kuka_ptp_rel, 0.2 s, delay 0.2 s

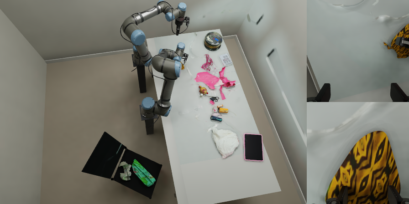R joints -27 -119 -101 -49 91 91, 390 175 30, 0 0 -100, -47 -88 0, 60. L joints -63 -77 -107 -87 92 43, 406 376 299, -1 0 -100, -28 -96 0, 88. Camera -65 -995 1866, 6 39 -92, 99 -16 0

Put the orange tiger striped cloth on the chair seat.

R: PTP_REL {A1 -0.03, A2 -0.18, A3 -0.03, A4 0.19, A5 0.00, A6 -0.03}
R: GRIP(60.2)
